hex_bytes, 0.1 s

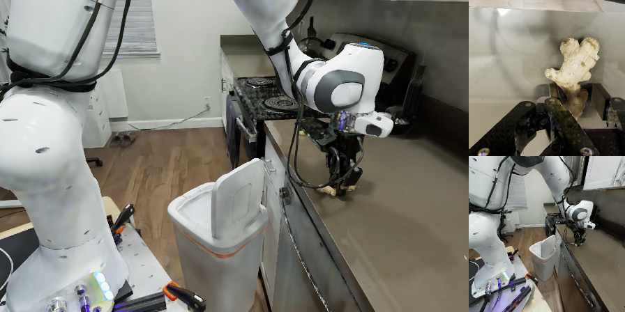R 265 431 639, 0 100 1, -16 -1 99, 39. Camera 445, 0 47 88, 100 0 0

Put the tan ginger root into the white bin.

7FE7FF7FB7FB7F87FEFF3
